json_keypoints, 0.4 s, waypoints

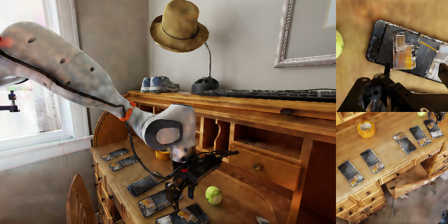R 590 -433 236, -2 -6 -100, -98 19 0, 68. Camera 232 -642 638, 78 60 -19, 61 -79 0
{"arm": {"points": [592.4, -425.6, 356.0, 633.6, -441.8, 236.0, 547.2, -424.6, 236.4]}}

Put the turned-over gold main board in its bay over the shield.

{"arm": {"points": [598.6, -433.3, 329.5, 641.3, -442.2, 209.4, 555.6, -423.7, 209.6]}}
